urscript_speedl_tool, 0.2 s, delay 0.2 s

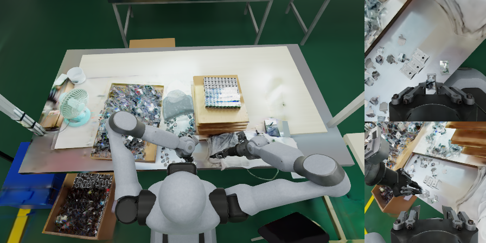R 174 1141 452, -64 76 14, 70 49 52, 46. L 23 1265 463, 5 100 7, 70 1 -71, 19. Camera 1319, -1 86 52, 100 1 0

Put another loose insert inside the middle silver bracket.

speedl(in_tool([0.000, 0.000, 0.000, 0.00, 0.00, 0.00]), a=5) # right
rq_move(124) # right
speedl(in_tool([0.000, -0.002, 0.039, 0.00, 0.00, 0.00]), a=5) # left
rq_move(255) # left
